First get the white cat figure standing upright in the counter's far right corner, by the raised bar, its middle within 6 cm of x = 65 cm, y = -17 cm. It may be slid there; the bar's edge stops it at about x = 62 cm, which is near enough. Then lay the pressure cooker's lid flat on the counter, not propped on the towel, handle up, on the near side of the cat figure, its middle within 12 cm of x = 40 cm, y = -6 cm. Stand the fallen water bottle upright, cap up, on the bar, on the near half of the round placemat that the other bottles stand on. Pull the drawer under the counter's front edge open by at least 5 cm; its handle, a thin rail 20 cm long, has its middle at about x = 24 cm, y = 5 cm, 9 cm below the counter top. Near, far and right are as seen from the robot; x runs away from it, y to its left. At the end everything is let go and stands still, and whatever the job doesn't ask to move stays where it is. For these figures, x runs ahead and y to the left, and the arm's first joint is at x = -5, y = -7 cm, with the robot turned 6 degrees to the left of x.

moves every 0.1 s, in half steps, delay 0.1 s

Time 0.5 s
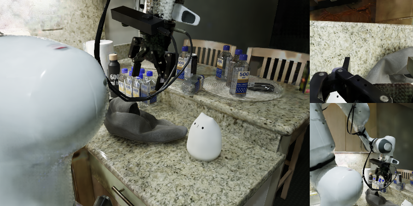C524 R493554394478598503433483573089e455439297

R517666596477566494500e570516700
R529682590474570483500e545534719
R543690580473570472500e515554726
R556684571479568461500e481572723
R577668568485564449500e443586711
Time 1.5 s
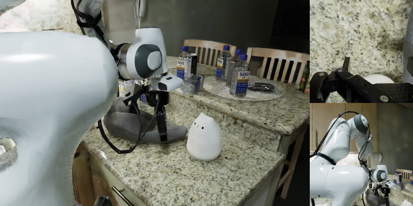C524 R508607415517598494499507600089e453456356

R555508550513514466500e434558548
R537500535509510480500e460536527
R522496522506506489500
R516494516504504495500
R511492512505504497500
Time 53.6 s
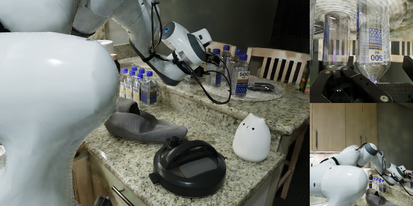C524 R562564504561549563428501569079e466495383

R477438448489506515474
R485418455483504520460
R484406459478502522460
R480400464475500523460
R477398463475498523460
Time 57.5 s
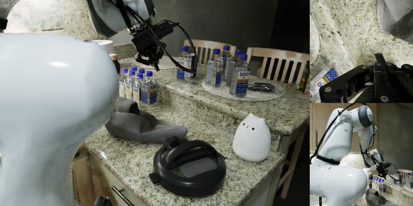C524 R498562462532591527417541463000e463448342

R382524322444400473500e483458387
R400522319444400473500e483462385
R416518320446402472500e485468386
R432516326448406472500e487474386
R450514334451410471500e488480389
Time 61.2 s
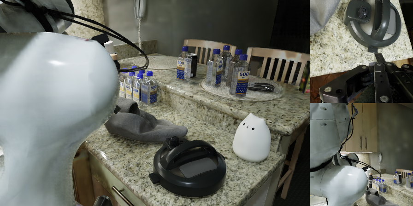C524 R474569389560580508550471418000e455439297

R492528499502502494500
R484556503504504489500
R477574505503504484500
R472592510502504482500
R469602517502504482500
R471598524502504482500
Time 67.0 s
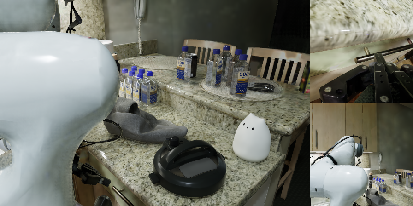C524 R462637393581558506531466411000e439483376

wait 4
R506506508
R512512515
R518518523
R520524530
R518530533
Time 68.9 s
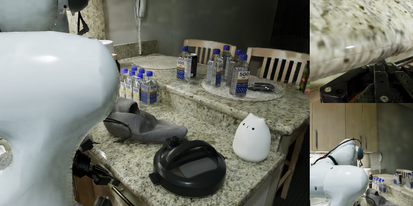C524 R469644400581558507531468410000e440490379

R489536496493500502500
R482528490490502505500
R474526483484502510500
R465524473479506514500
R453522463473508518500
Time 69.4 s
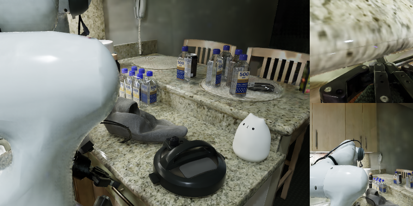C524 R469646399581558507532466411000e440491380

R446518455470512522500
R441516449467512523500
R437514448472512520500
R440512446475510517500
R450512454483508513500
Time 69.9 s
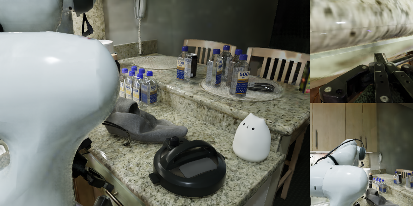C524 R463646395577564496531458415000e443490380

R454510455484506511500
R457510458486506510500
R459510459487506508500
R463510465487506508500
R465508465487506508500
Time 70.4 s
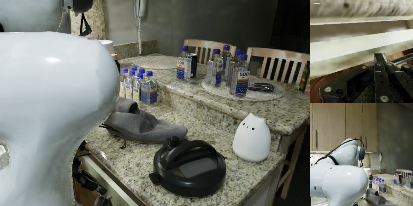C524 R459646391575566493532455416000e443489379

R467508466487506506500
R467508466487506506500
R465506465487506506500
R465506465487506506500
R468506468487506506500
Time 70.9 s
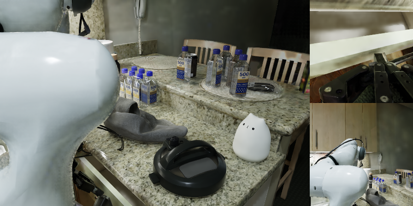C524 R456646389574567491531454417000e442489379

R473506472490506505500
R478506476490504505500
R480506479490504505500
R482506479490504505500
R482506479490504505500
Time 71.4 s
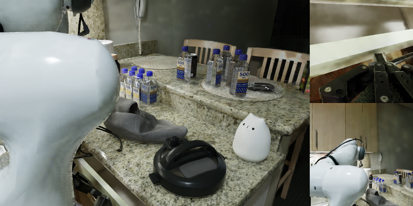C524 R455646388574567490531453417000e442489379

R484506480492504504500
R488506485493504502500
R493506489
R496506492
R496506492
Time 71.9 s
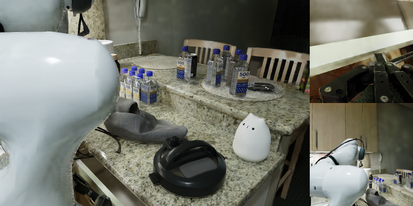C524 R453646386572568488531452418000e443489379

R497506495
R499506496
R501506496
R503506499
R503506499
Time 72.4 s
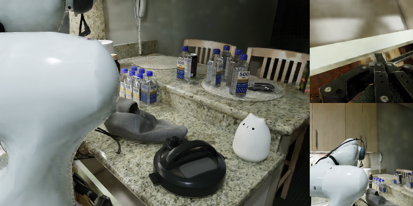C524 R452646385572568486531451419000e443489379

R503506499
R503506499
R503506499
R499486496499498504500
R497464495497498508500
R496442494496498511500
R496420494496496513500
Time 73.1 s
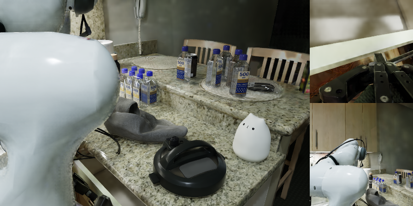C524 R452645385571569485531449420000e444488379

R503396505499494516500
R516380516503492516500
R529368527508492515514
R537362529510492516506
R535374522510492514531
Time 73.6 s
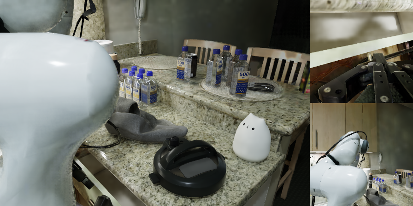C524 R451632386565574483537450422007e450475372

R531388515509492511523
R525400508509492509540
R519408506508492507540
R517412506508492507540
R516414508510492508540
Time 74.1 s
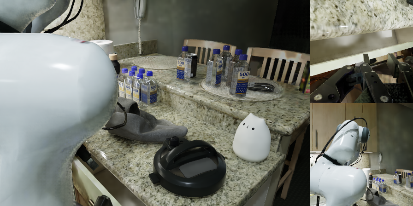C524 R454616389561578487542454422039e454459360

R515432507508494507540
R515450505509494505537
R512466502508496503528
R509478499506496502519
R506484500506498502511
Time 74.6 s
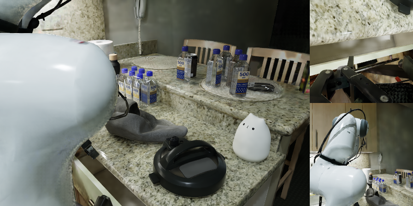C524 R455608390559580489544457422082e455453351

R508484503506498502500
R507484504
R507486504
R507490504
R505496504
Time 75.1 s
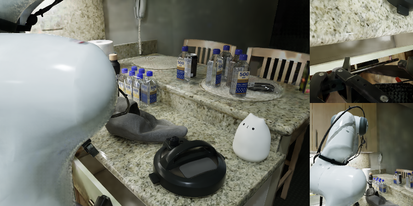C524 R455606390558581491545459421089e454451349

R503502503
R501506503
R499506502
R499506502
R497506501
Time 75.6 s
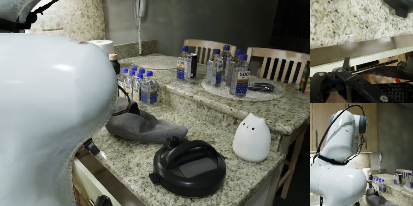C524 R456606390558581492545459421089e454450347

R497506501
R497506501
R497506501
R497504503
R497504503
R498502506
R498500506
R500500506
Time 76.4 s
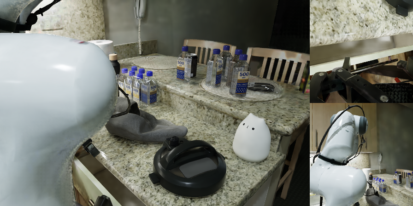C524 R456606389558581491546459421089e454450348

R501500504
hold
hold
hold
hold
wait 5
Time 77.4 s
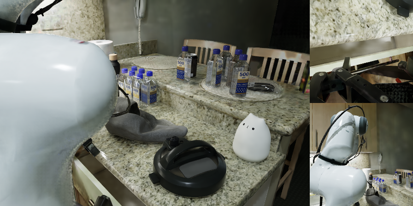C524 R456606390558581492546459421089e454451348

hold
hold
hold
hold
hold
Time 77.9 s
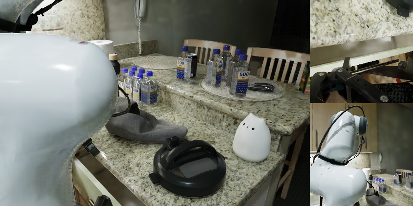C524 R456606390558581492545459421089e454451348

done
